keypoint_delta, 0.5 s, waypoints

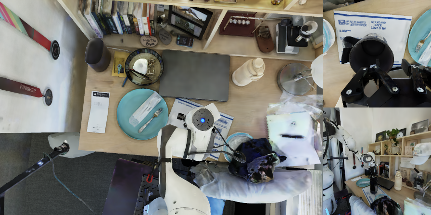R 131 1103 43, 1 100 2, -95 0 30, 56. Camera 1285, 0 100 9, 100 0 0

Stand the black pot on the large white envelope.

R497421487493501497501501494
